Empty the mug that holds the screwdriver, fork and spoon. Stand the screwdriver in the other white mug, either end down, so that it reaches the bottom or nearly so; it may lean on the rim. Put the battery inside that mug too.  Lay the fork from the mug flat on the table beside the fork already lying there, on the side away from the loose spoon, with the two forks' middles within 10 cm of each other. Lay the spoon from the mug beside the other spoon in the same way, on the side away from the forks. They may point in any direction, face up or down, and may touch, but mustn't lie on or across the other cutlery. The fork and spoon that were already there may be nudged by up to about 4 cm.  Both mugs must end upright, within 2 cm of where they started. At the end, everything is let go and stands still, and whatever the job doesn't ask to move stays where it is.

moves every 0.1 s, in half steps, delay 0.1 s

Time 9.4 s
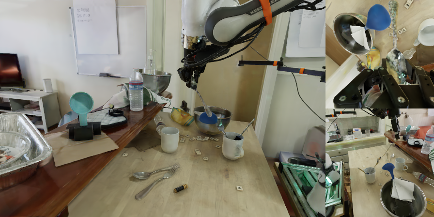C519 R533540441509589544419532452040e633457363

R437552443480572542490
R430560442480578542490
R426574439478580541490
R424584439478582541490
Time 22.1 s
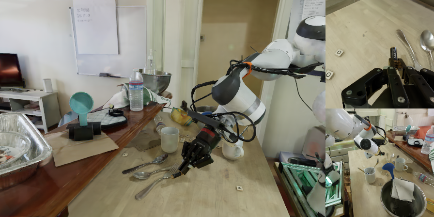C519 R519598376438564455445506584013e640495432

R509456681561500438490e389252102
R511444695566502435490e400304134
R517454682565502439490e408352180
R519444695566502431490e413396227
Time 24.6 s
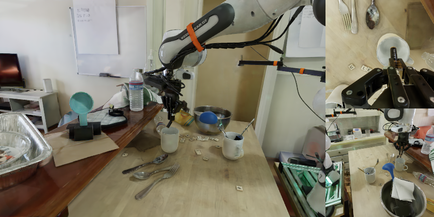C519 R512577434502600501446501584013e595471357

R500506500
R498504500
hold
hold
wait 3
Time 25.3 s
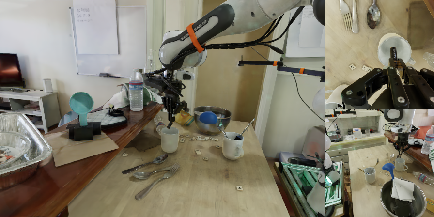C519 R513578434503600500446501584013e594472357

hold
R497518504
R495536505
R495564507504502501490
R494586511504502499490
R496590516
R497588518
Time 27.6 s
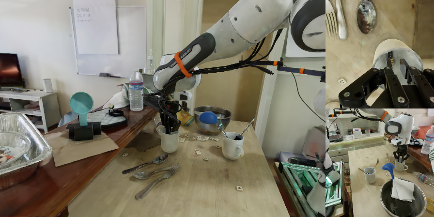C519 R511598435503600502447500585023e584480355

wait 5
R504468501502498498500
R506438499502496498500
R525416495513474492500
R546406486520454485500
R566430473525438477500
R582464463524432471500e571456439
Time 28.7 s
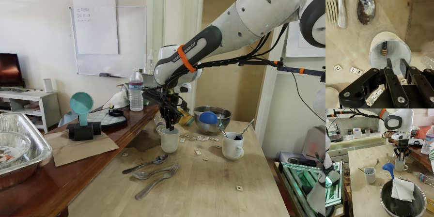C519 R513586437507599513433495574023e589477350

R594480461525428467500e572462433
R600484462527426465500
R609464455526426461500
R617448446524428457500
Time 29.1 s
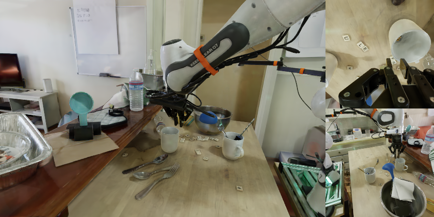C519 R525581432517593531411501545023e599473340

R624442441521428454500
R630446440517430450500
R641468447516432446521
R645482460518434442521
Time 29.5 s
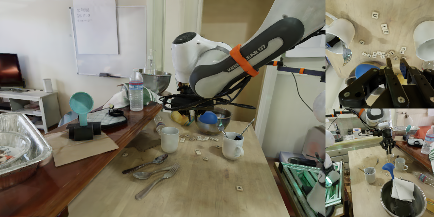C519 R537572423522586546403516516024e612470329

R639498477520442444537
R631506488520448446528
R609508499518460456526
R590508505515468464517
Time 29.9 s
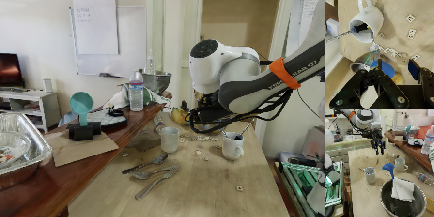C519 R552571417527577558409539490058e625472319

R563506509509478477508
R543504512506486485500
R529502512503490492500
R523504511503492494500
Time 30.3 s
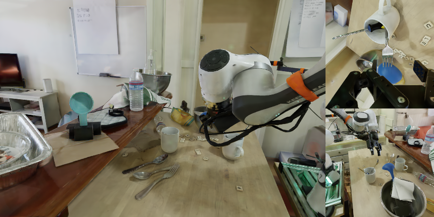C519 R559572417529571564414549484071e629474314

R521506509503494494500
R521506507503494494500
R518508505503494496500
R512506502
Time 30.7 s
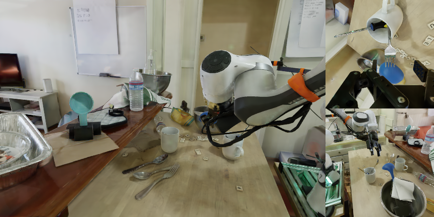C519 R560572418529570565416551483071e630474314

R506502501
hold
hold
hold
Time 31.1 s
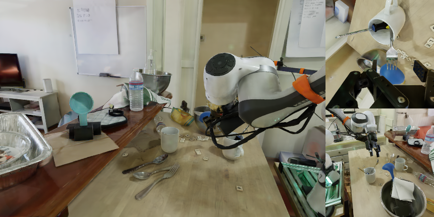C519 R562573418529570566416552482071e631474314

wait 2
R505508511491488505500
R511518520485474508500
R523542538483470508479
R532566547483472508479
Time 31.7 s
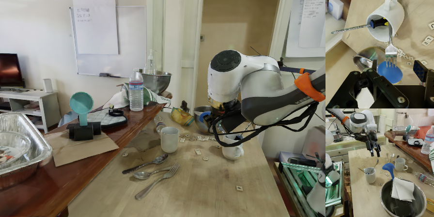C519 R561573421522572565416548474069e633473314

R527568540487482504482
R518562529490490501493
R508544517492496499500
R498532512
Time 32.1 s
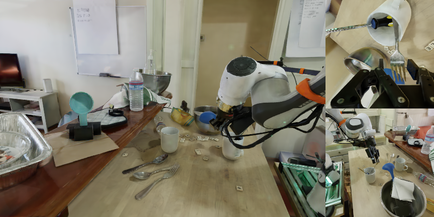C519 R566580428513576564418545464050e632471317

R495524505
R496520501
R496516499
R496514497
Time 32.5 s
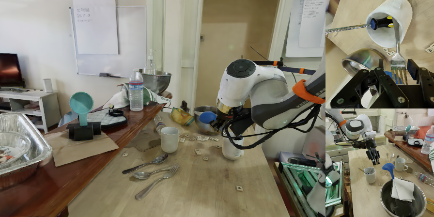C519 R566582428513576563419545463050e630470319

R496512499
R496512499
R496510499
R496508499
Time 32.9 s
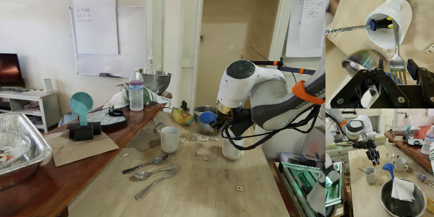C519 R566583428513576563419545463050e629470319

R494504499
R494500499
R496498499
hold
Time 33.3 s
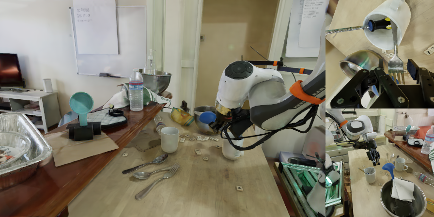C519 R565583428513577562419545462050e628470320

hold
hold
hold
R502500500502502500460
R502500500502502500460
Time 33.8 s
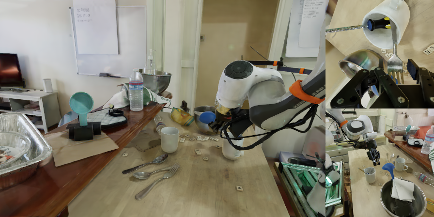C519 R565583428513577562419545462048e628470321

R502500500502502500460
R504498501500500500463
R504498501500500500472
R504498501500500500472
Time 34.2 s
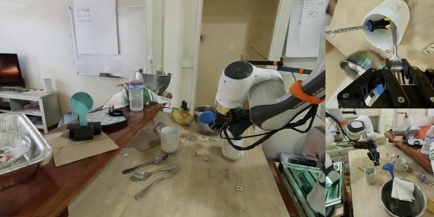C519 R565583428513577562419544463028e628470321

R504498501500500500472
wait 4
R498482500
R494466501
R484442500
R476422499
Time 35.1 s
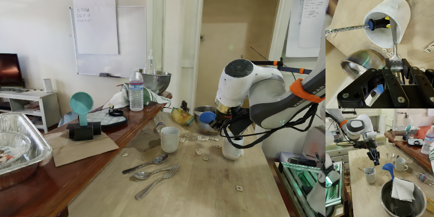C519 R565581429513577562418544464028e630470320

R466392499
R458370496
R458366496
R458372494
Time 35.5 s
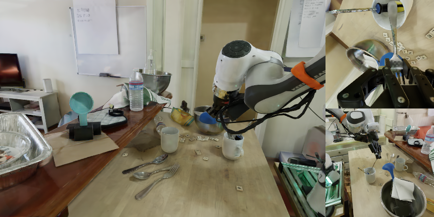C519 R561567430513576564418544464028e635470319

R469400492
R475426490
R485460490494498497490
R491482491494498497490
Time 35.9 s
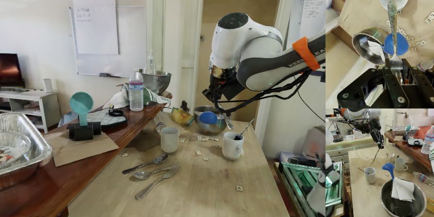C519 R556550430513575565418545465028e639471317

R497496490494498497490
R499500490494500497490e505494509
R497500490494498497490e505494509
R497500492494498499490
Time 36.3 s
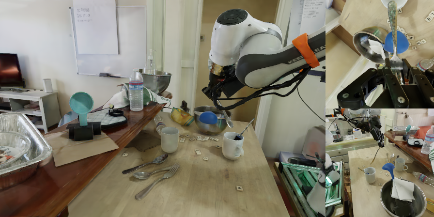C519 R556550430514575564418545465028e639471317

R495500493
R497502495
R496504497
R496504497
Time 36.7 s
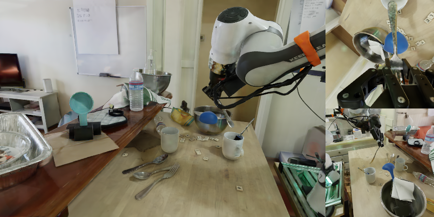C519 R556549429513576564419545463028e640470317

R496504499
hold
hold
hold
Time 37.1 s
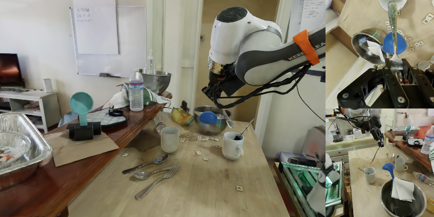C519 R556550429513577563419544463028e639470318

hold
hold
R492512487492508511490
R484528471485516520490
R469550451471528534490
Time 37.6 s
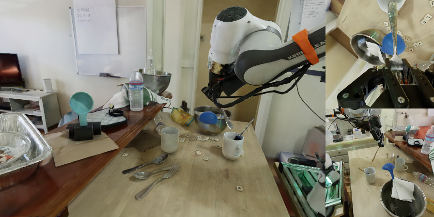C519 R555551428512579560416540463028e640469319

R458566438463540545490
R450580428455546550490
R444586427453550550490
R440592427451554548490
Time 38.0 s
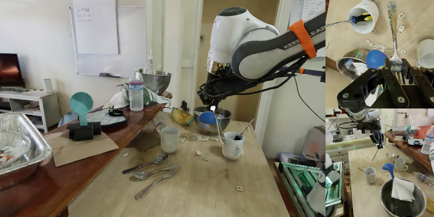C519 R549561417503592539404513475028e640466325

R440596427449556545490
R440602425447558543490
R438606423446558539490
R440604425443560534490
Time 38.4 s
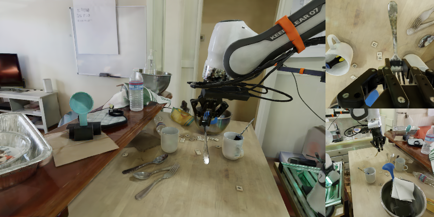C519 R540572406491598516400491498028e638462334

R442600425441560528490
R445592432438560524490
R447586434437560519490
R448578438435558515490
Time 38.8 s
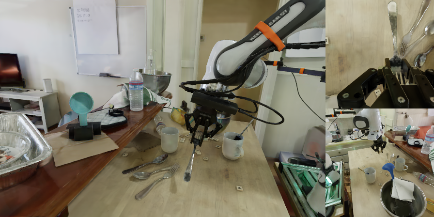C519 R532585393477597488406481530028e632458349

R446572442434556511490
R445578448432550507490
R444586452433548505490
R460596470451534501490
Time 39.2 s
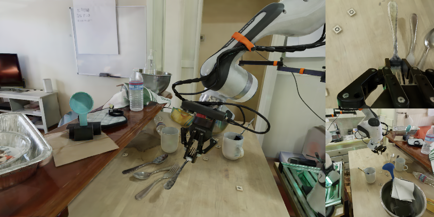C519 R525595382464586463419491559028e623459366

R474604486470522500490
R486590502488512498490
R491570507496508497490
R495548509501506496490
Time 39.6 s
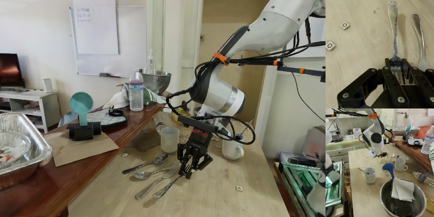C519 R522609377459578452426502567028e613464384

R496532512505504497490
R498518512505504497490
R502512512507504497490
R505510511507504497516
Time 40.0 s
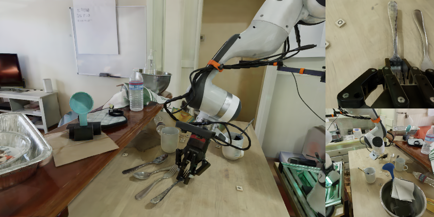C519 R520611377459577451426503567028e610467389

R507510511507504497516
R507510509507504497516
R507510509507504497509
R507508507505502497500
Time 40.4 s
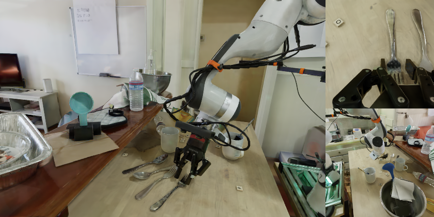C519 R520612378459578452427503568044e610467389

R508506503
R508504501
R508502501
R506502499
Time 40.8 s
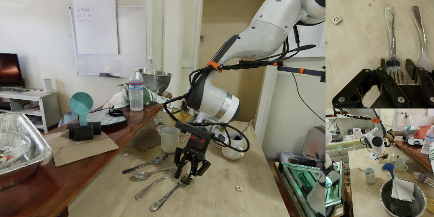C519 R520612379459579454427502568044e609467389

R504500501
hold
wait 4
R515470510500502498500
R525442520501504496500
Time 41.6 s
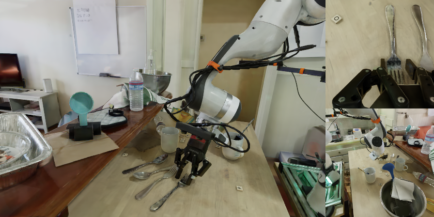C519 R521613379459579454427503569044e611466387

R563414543500512488500
R598392560499520482500
R634392578500530474500
R658402583503538468500
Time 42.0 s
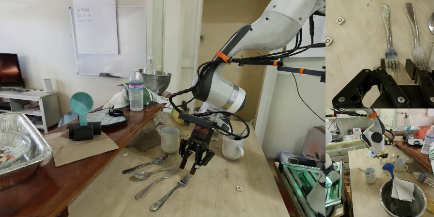C519 R527604386461581456432507573044e617462379

R668410582503544464500
R669416578503546462500
R662416580501548464500
R658416583501550464500
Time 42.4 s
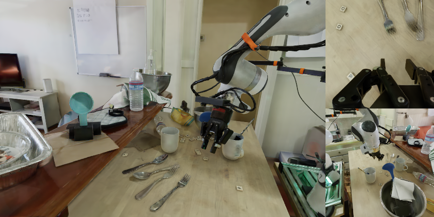C519 R548592400467588464452517586044e631457358

R654418584503552466500
R650418584503552466500
R648420582504552468505e510530398
R648422582504552468505e498530417
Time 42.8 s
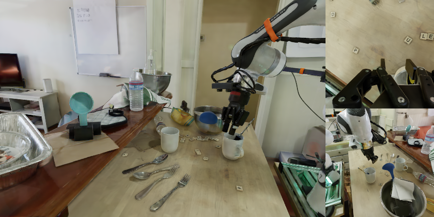C519 R570580415475593474480522596044e637460340

R633430571506548473507
R618436563503544476500
R588450547503532482500
R566460536500524486500
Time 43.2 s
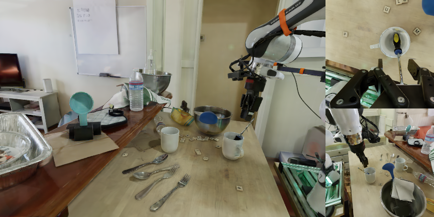C519 R592570428483597484510518598052e636463331

R538474519499514492500
R519482507497506495500
R510488499
R507490497
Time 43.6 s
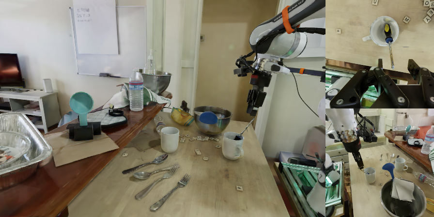C519 R596568430485598486517516597052e635464329

R506490499
R506490499
R504492501
R502496500
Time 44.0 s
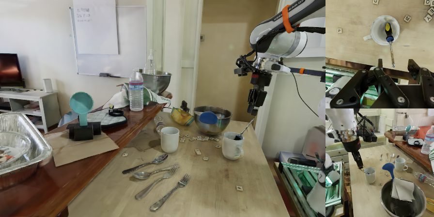C519 R596567430486598485517517597052e635464329

hold
hold
hold
hold
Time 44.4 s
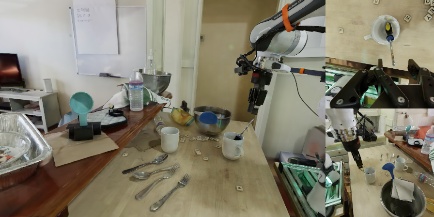C519 R597566430486598484517518597052e634464329

hold
hold
hold
hold
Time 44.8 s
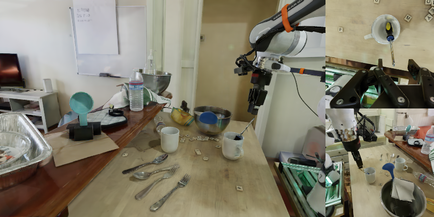C519 R597566430486598484516518597052e634464329

R496520499500500498493
R492538497503502496493
R487568494503502494482
R483592494505504495487
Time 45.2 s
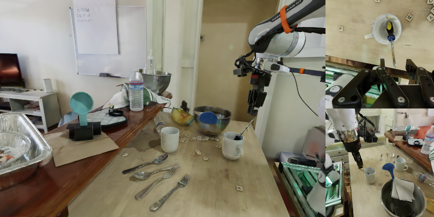C519 R596568429488598484515518597044e633464330

R483586494505506497490
R483570494504506499500
R484546496504508503500
R486530500504508503500
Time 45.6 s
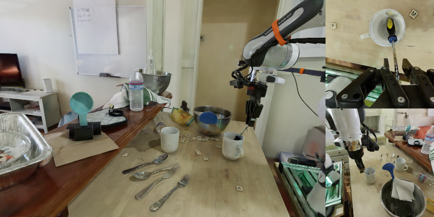C519 R596579428492598484514517598032e632462334

R486518500503508505500
R486512500504508503500
R488510500504508503500
R488508500506506503500
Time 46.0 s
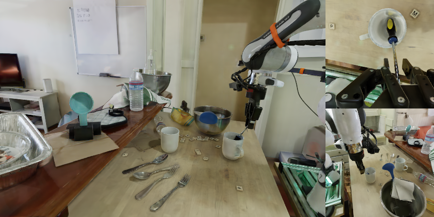C519 R595581428492598484515517597032e632462336

R488508500506506503500
R488508500506506503500
R490506499504506503500
R494504497
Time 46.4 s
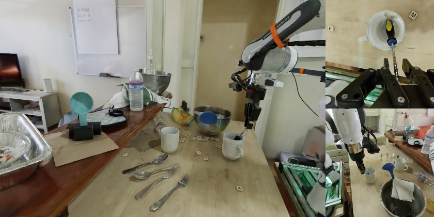C519 R594582428491598485516516597032e632462336

hold
hold
hold
hold
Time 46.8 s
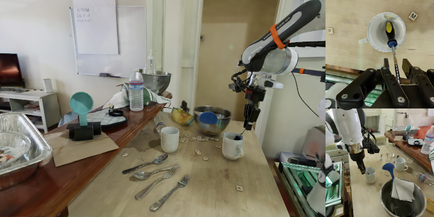C519 R594582428490599486518515597032e632462335

hold
hold
hold
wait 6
R500500498498500500468
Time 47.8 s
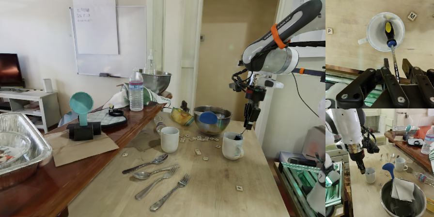C519 R594582428490599487518515597032e632462335

R500500500498500500468
R500500500498500500471
R500500500498500500481
R500500500498500500491
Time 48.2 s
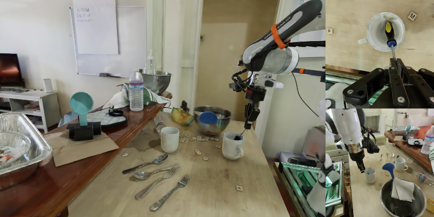C519 R594582428490599487518515597007e633462335

R500500500498500500493
R500500500498500500493
R500500500498500500493
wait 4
R502468500
R506436499
R512384498501496496493
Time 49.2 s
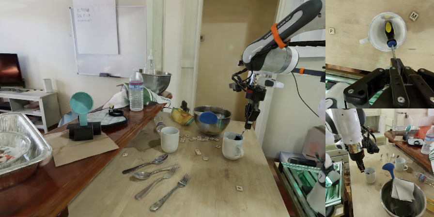C519 R594581427489598485518517597007e633462334

R521344495503496490493
R526330486504488474493
R530330476502482458493
R498380471503468448493
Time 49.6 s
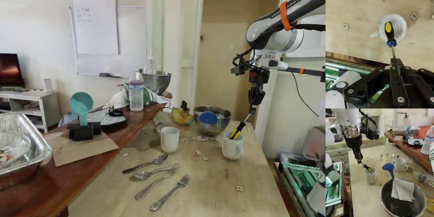C519 R595561426495598481514519597007e634465328

R465428475506458444493
R406468493519448466493
R362488507528444488493
R335492523539444510493
